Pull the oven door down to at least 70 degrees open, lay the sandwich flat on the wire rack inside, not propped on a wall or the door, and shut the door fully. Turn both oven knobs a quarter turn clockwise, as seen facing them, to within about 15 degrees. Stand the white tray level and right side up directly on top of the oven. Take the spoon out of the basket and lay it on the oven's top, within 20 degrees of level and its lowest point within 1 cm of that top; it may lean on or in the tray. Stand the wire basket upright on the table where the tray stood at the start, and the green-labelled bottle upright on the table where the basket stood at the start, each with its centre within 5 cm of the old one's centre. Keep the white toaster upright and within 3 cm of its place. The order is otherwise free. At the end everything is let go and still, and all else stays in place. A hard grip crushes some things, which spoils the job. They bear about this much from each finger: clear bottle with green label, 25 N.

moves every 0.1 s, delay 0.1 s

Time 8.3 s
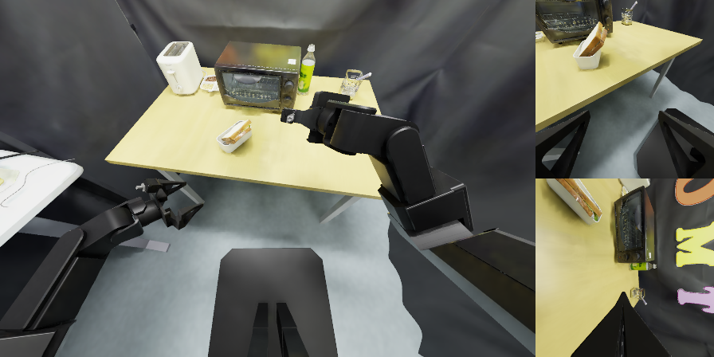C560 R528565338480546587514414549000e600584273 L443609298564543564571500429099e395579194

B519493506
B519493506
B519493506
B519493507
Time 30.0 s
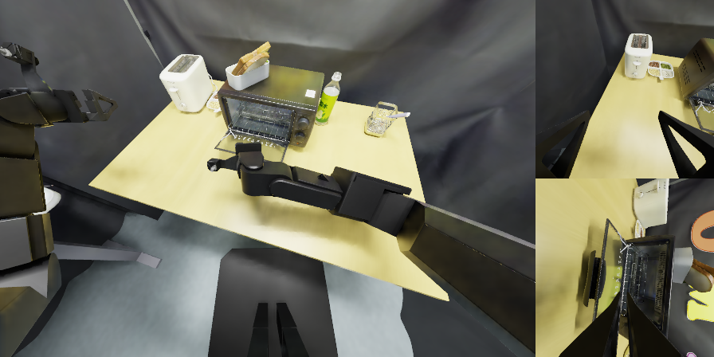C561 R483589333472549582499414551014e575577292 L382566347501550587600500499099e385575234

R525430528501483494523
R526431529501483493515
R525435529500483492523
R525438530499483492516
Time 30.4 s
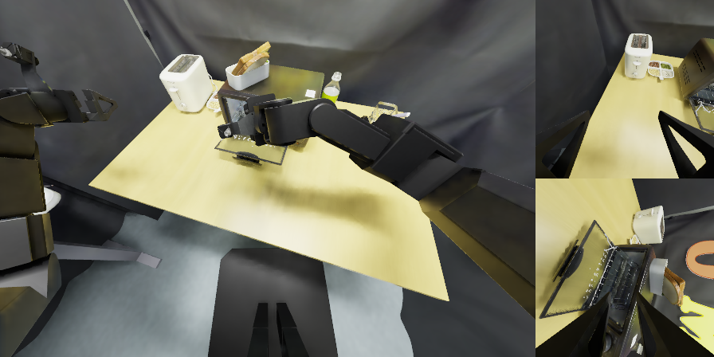C561 R489569339456556570478418552039e586558302 L382566347501550587600500499099e385575234

R526443543500487492520
R526448553500490493512
R519464564499495495510
R515475574500501497500
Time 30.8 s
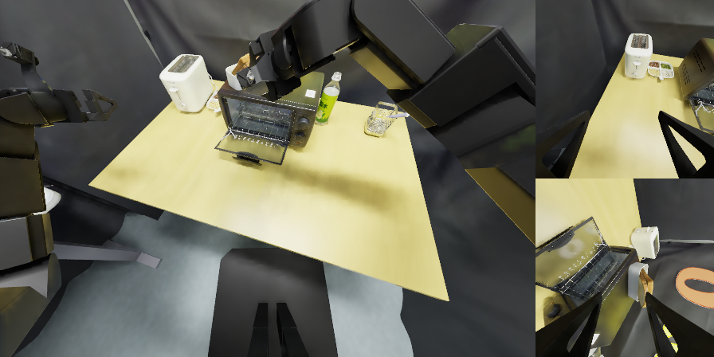C561 R495548356446563556457422545063e590533308 L382566347501550587600500499099e385575234

R508489566498503499500e480477510
R501493554e477480510
R500497535
R505494526501503498500
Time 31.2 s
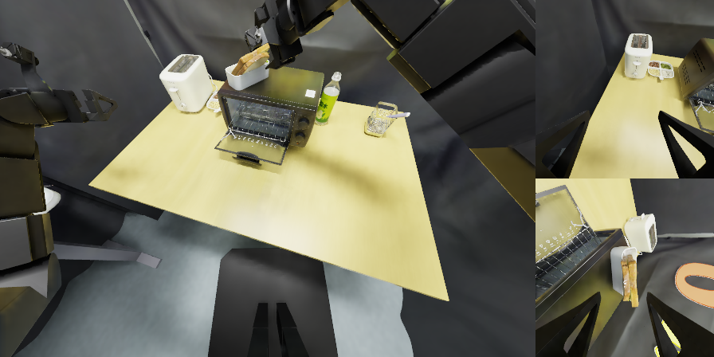C561 R496547376446564554457424548065e585525311 L382566347501550587600500499099e385575234

R504495513
R501495506
R500495502
R500495502
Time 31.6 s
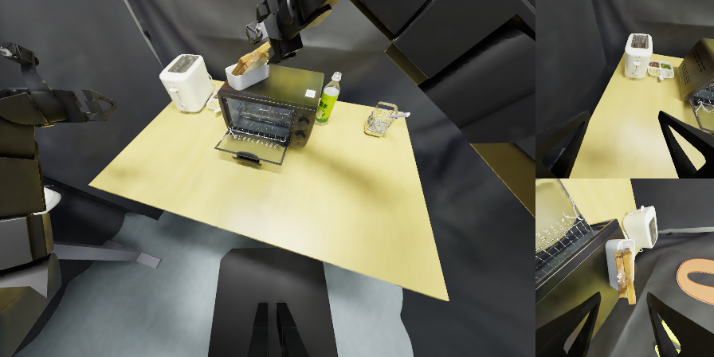C561 R497547379448565555457424549065e583522312 L382566347501550587600500499099e385575234

R500494502
R501494502
R500495501
R500498501
hold
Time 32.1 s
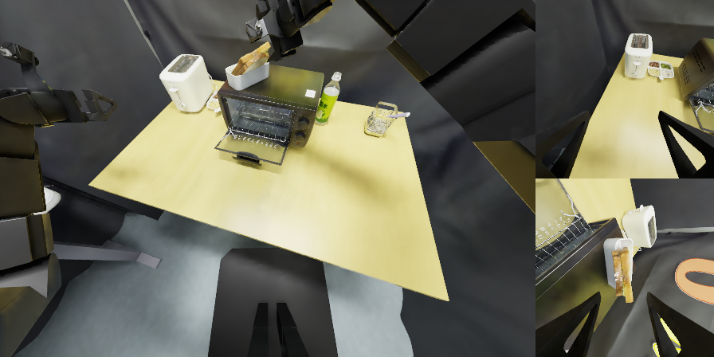C561 R497545380448565556457424548065e583521312 L382566347501550587600500499100e385575234

hold
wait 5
R499503503
R498507506501501500500
R494517513
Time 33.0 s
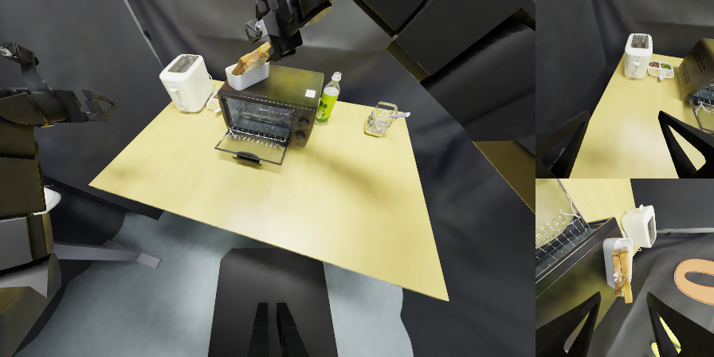C561 R497546381448564557457423547065e582521313 L382566347501550587600500499100e385575234

R490526517499502500500
R488531518497503500500
R488531516497502500500
R492529512497501500500
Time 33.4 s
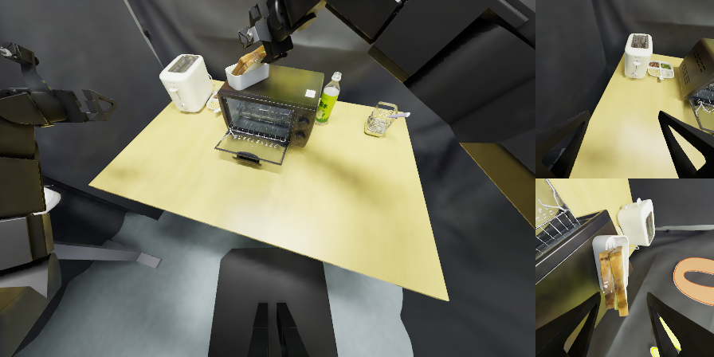C561 R491550388448562559458421546065e576521314 L382566347501550587600500499100e385575234

R496525508497501499500
R500518504497501499495
R501513501497501500495
R501510499498501500490
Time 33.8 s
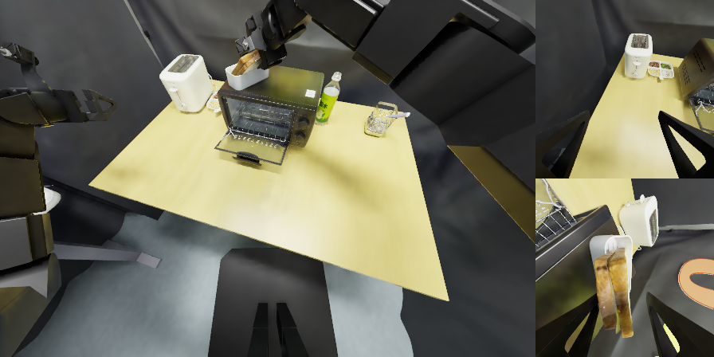C561 R489554390449563559458423547062e572522315 L382566347501550587600500499100e385575234

R501509499498501500490
R500509498498500501490
R500509498498500501490
R500509498498500500490
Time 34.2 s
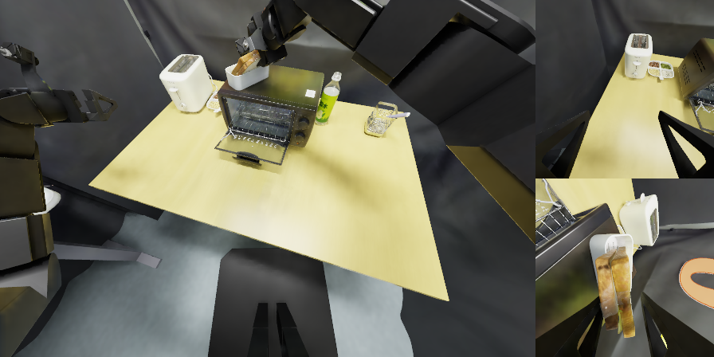C561 R490555391450563559458423547046e572522315 L382566347501550587600500499100e385575234

R501505499499500500490
R500501500500500501490
R500501499500500500490
R501501499500500500490
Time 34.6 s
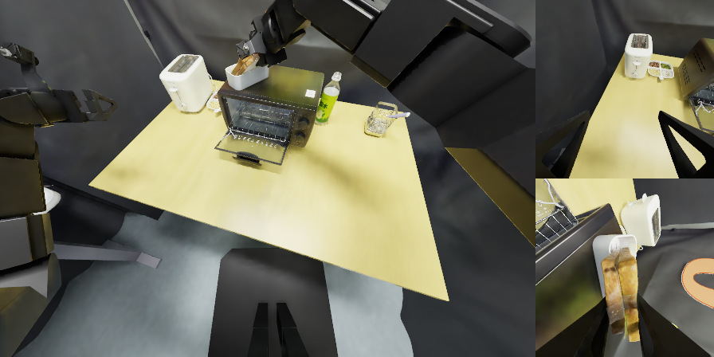C561 R490557390450564558458423548029e572523315 L382566347501550587600500499100e385575234

R500500499500500500490
R501500500500500500490
R501500500500500500495
R501500500500500500495
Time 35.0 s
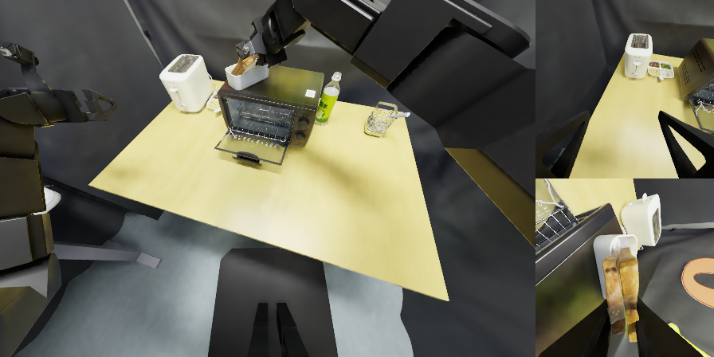C561 R490557390450564558458423548026e572523315 L382566347501550587600500499100e385575234

R500500500500500500495
R500500500500500500505
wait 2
R500494499
R501487498
R502468497
R503451496
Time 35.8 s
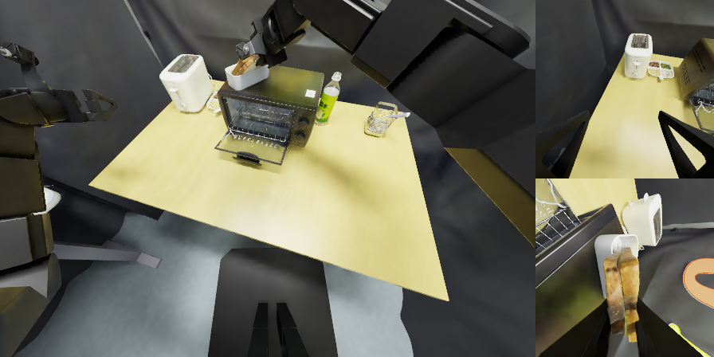C561 R490557389451566556457425551025e573522315 L382566347501550587600500499100e385575234

R505442491505502502500
R506445483506504503500
R505471461506505503500
R503487448508507504500
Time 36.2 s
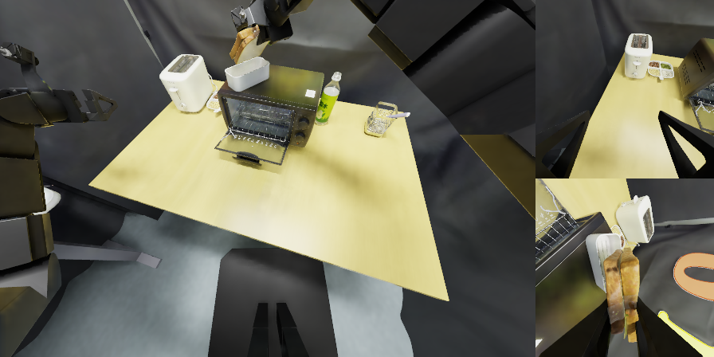C561 R493540384455563563461423550025e576521314 L382566347501550587600500499100e385575234

R499506432508506505500
R499510428508507505500
R498506427510507505500
R499507429511507505500e502548485
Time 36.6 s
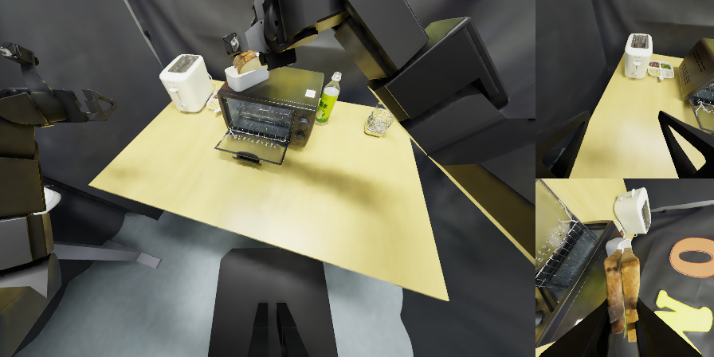C561 R496543358466553578475415547025e583543308 L382566347501550587600500499100e385575234

R499524436509507505500e499553482
R500537444509509505500
R498554459508509503500
R493565470506506503500
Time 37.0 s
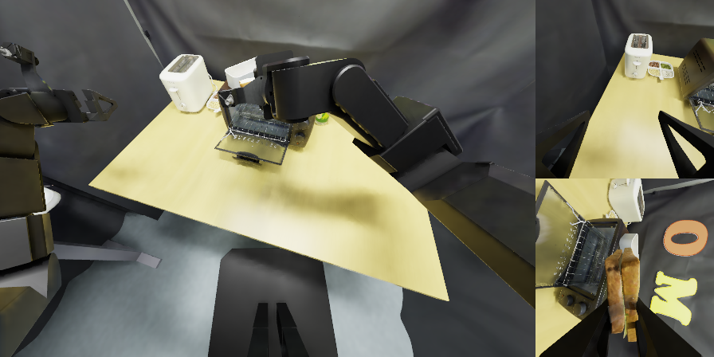C561 R499556339478538590488408536025e583564299 L382566347501550587600500499100e385575234

R493571483503506502500
R496573492503507502500
R500568500502508500500e495540463
R502565501500507498500e494535466
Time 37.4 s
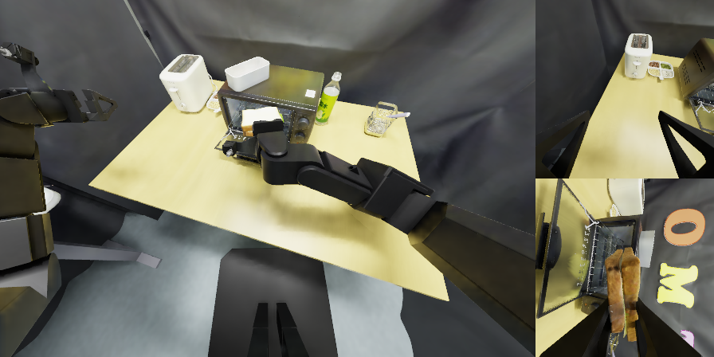C561 R497581335485529594496404529025e582582287 L382566347501550587600500499100e385575234

R501544501500505500500
R498527501500503500500
R498509503
R496505501
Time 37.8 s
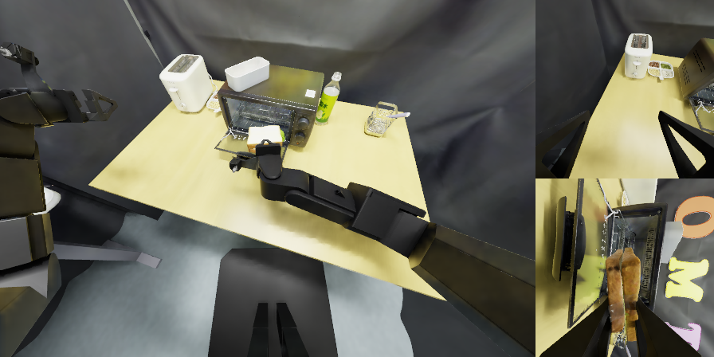C561 R498593336490529595498404529025e581589279 L382566347501550587600500499100e385575234

R496502500
R496501500
R497502500
R497502500
R498501500
hold
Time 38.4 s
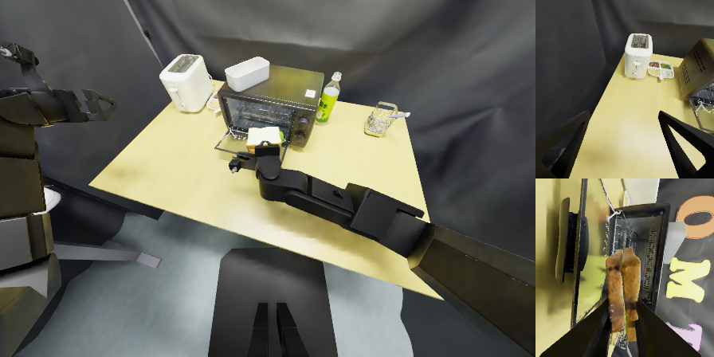C561 R498594336490529595498404529025e580590279 L382566347501550587600500499100e385575234

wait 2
R499500506
R499500511
R499499526
R500498538
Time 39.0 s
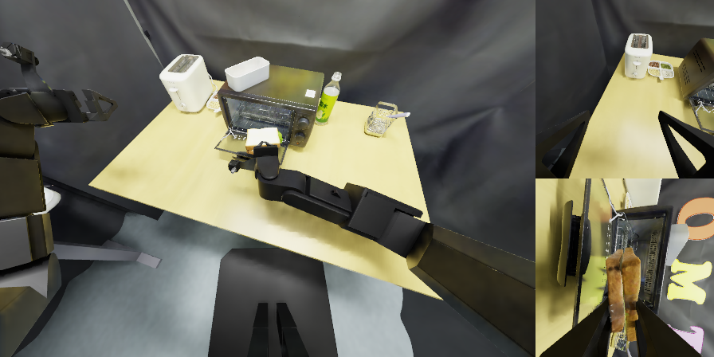C561 R496596338488530595497405530025e579589280 L382566347501550587600500499100e385575234

R502494551
R503494554
R503496554
R503496554
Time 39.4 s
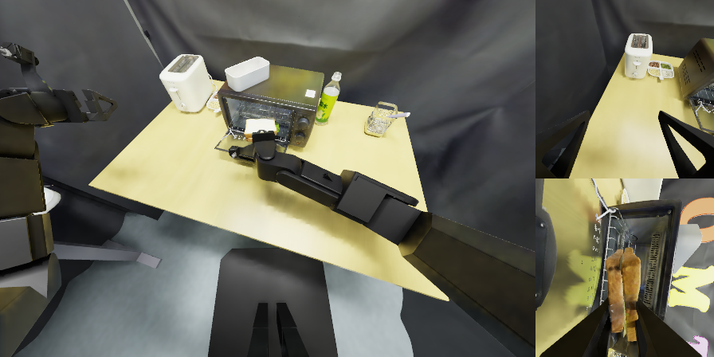C561 R494596353488529595497404529025e576585286 L382566347501550587600500499100e385575234

R504496554
R505497554
R505500545e485489514
R506503536499503499500
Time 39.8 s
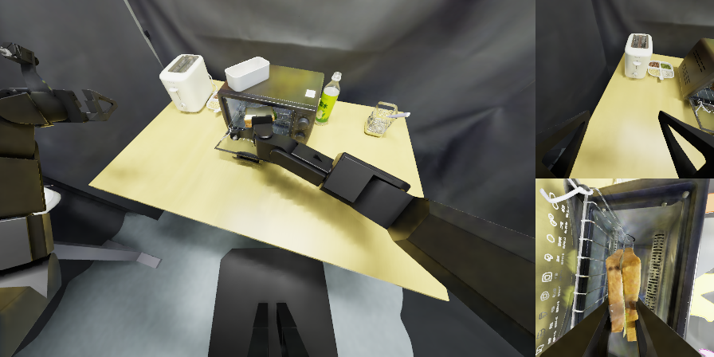C561 R493597373487529595497404529025e570579293 L382566347501550587600500499100e385575234

R507506524
R508506519
R510506513500503499527
R511504510499503499527
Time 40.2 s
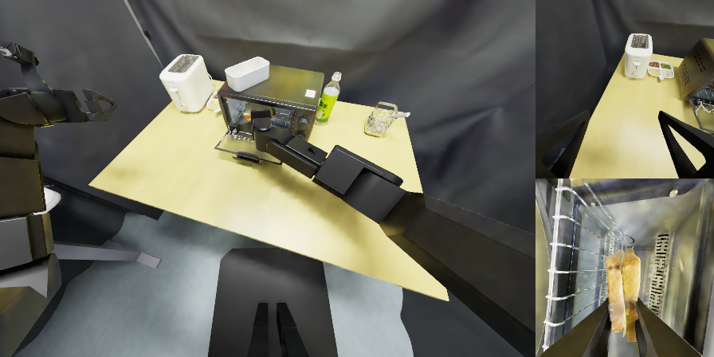C561 R492599378488529595497404529034e566578294 L382566347501550587600500499100e385575234

R510500507500502499518
R505495505
R505495505
R505495505
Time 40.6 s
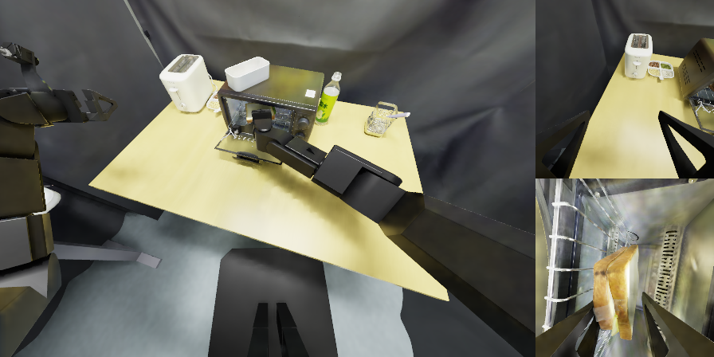C561 R493600379489530595497405530051e566578295 L382566347501550587600500499100e385575234

R505495505
R504495504
R503496503
R503498502
R503500501
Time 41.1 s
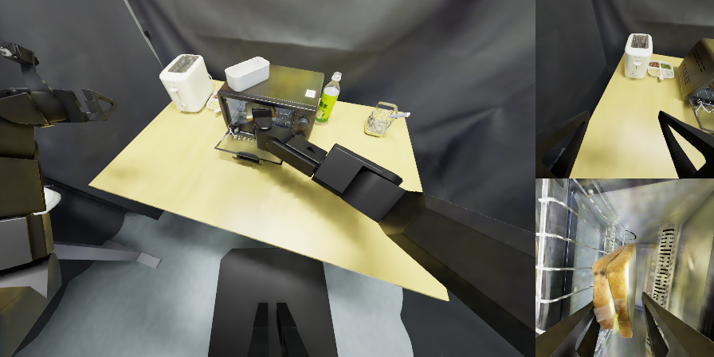C561 R493599379489529595497404529051e566578295 L382566347501550587600500499100e385575234

R503500501
hold
hold
hold
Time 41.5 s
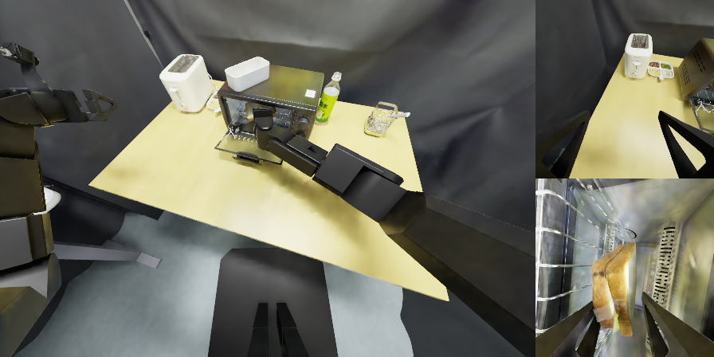C561 R494599380490529595497404529051e567578295 L382566347501550587600500499100e385575234

hold
R500500494498500500500
R500501489495500500500
R501499474493499501500
R499499460492499501500
R498500442495502509495
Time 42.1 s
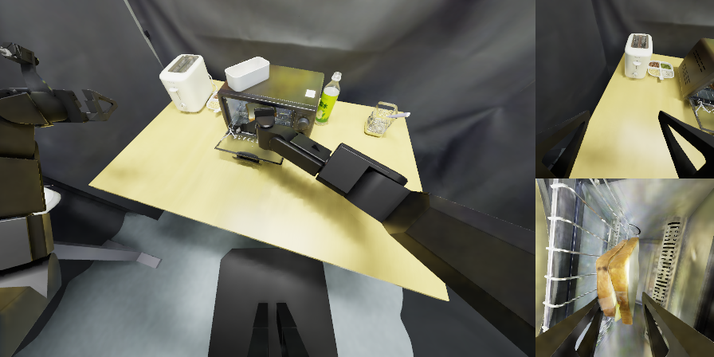C561 R497597374493536593495407536051e570580291 L382566347501550587600500499100e385575234

R497506429496504516495
R495510425495508526490
R497504431495514534490
R497503435495516537490
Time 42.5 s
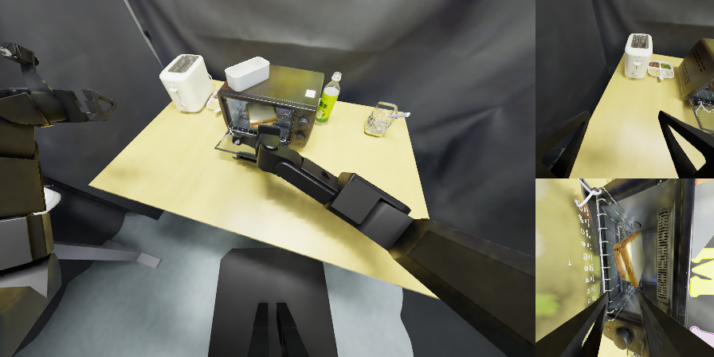C561 R501598350497538592530412537038e572593275 L382566347501550587600500499100e385575234

R492504434495515538490
R494513441496517541490
R498522451497520545490e464531415
R500535462497521544490e461522421
